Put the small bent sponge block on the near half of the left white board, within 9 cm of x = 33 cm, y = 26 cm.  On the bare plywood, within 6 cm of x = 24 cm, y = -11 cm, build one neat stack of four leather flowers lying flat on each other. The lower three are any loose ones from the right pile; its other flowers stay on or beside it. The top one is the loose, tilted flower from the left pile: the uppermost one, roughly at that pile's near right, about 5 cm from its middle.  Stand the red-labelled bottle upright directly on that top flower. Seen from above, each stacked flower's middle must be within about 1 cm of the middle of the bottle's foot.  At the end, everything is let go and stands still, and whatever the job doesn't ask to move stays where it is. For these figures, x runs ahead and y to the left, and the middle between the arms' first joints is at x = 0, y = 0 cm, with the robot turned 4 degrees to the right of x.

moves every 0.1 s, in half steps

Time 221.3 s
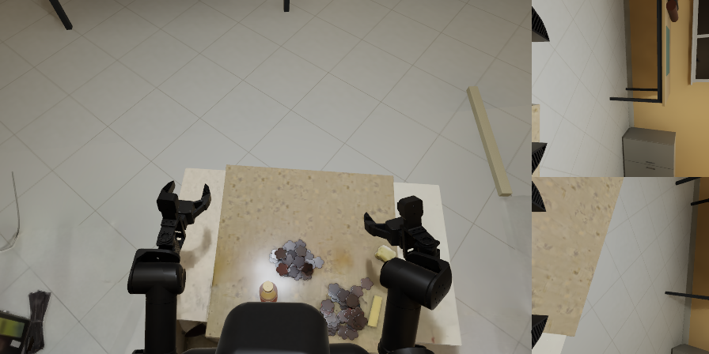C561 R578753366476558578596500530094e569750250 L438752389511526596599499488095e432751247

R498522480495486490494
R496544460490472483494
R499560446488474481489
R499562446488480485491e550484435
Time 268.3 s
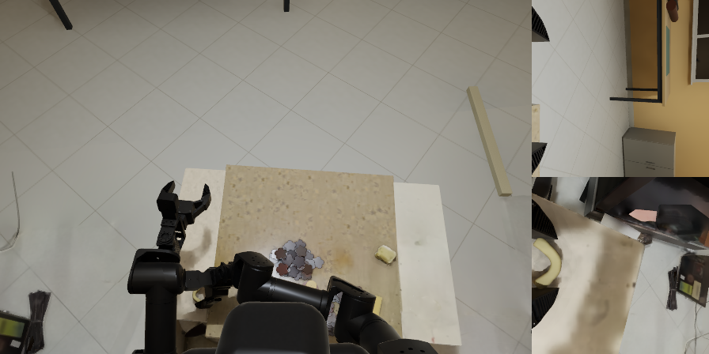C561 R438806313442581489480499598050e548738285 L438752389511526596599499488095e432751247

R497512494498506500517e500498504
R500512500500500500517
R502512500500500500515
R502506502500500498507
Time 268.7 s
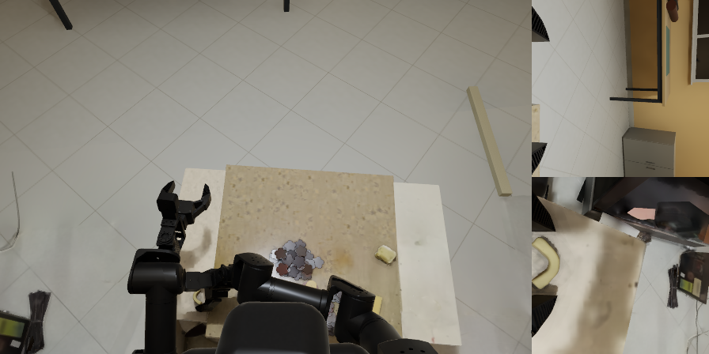C561 R438808312442581489481500598065e547738285 L438752389511526596599499488095e432751247

R502502498
hold
hold
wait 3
R506480503
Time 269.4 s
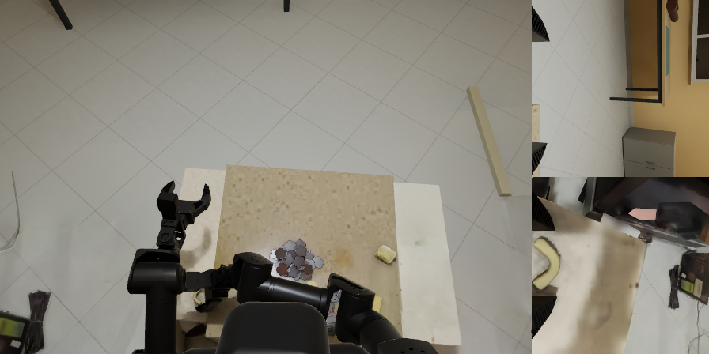C561 R439808312443581489481500598066e548737287 L438752389511526596599499488095e432751247

R511458507
R523436530500488504500
R535426545499474508500
R547434570501468508500
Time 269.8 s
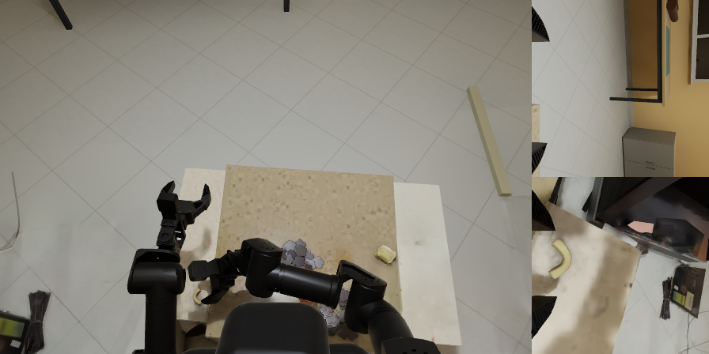C561 R444796317442579480469501595066e554733293 L438752389511526596599499488095e432751247

R547442574501464508500
R536466557500474504500
R520484538502488500500
R507492513500494500500
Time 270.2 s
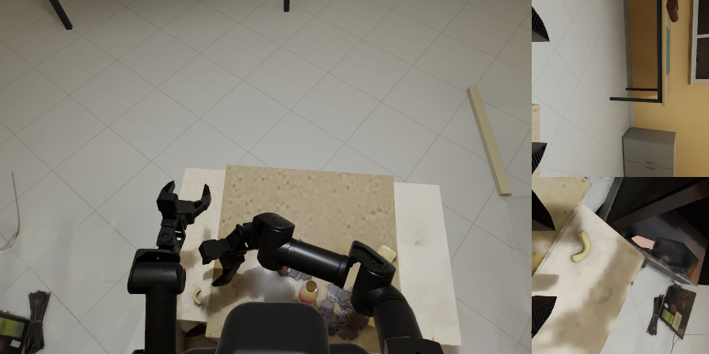C561 R450790326444577471454500589066e557726301 L438752389511526596599499488095e432751247

R505492512500494502500e502482516
R507494511500494502500e502480518
R512496517502494500500
R509496513500494500500
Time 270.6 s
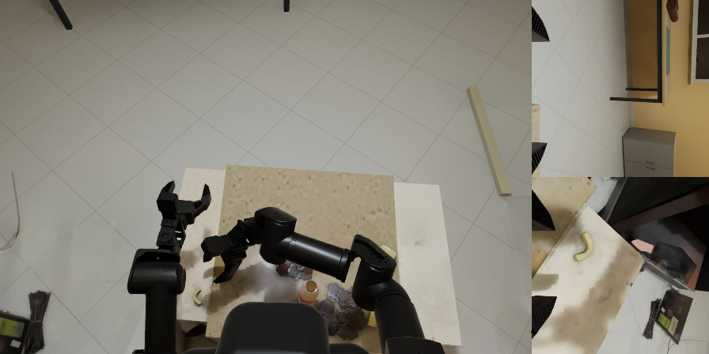C561 R451789327444577468450500587066e558723303 L438752389511526596599499488095e432751247

R505496510
R500498504
hold
hold
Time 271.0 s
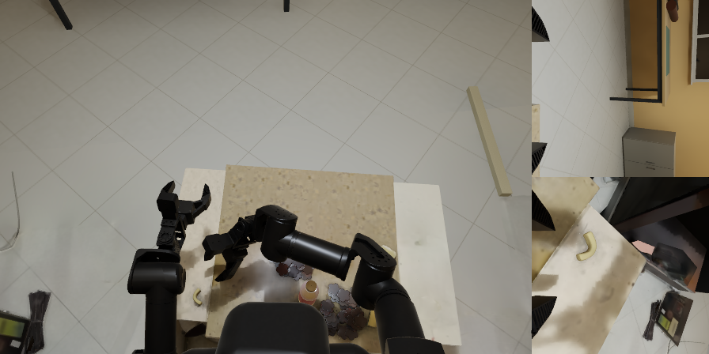C561 R452788328445577468449500586066e558722303 L438752389511526596599499488095e432751247

hold
hold
hold
hold
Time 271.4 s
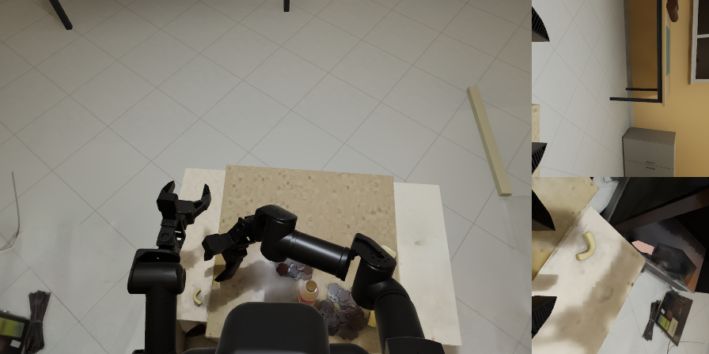C561 R452788328445577468449500586066e557722303 L438752389511526596599499488095e432751247

hold
hold
hold
hold
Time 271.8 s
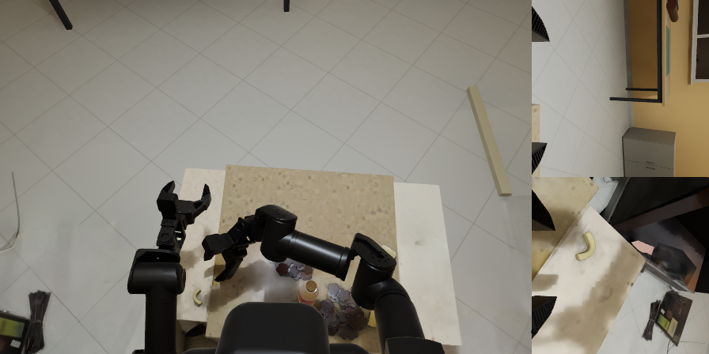C561 R452788328445577467449500586066e557722303 L438752389511526596599499488095e432751247

hold
hold
hold
hold
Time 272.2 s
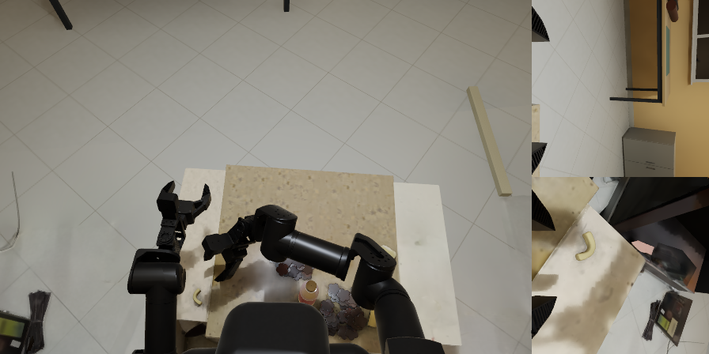C561 R452788328445577467449500586066e557722303 L438752389511526596599499488095e432751247

done
